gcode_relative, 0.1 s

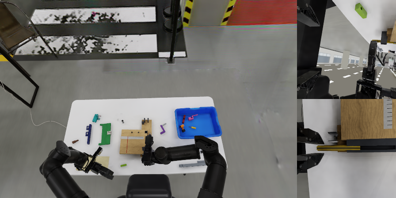R 280 -5 45, -1 -3 -100, -4 -100 3, 23. L 179 208 116, -39 -91 -13, 9 -18 98, 104. Camera 55 -30 1339, 49 2 -87, 1 -100 -2

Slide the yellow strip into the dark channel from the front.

T1 G91 G1 X0.0 Y0.2 Z10.0 A0.0 B0.0 C0.0 S23.5
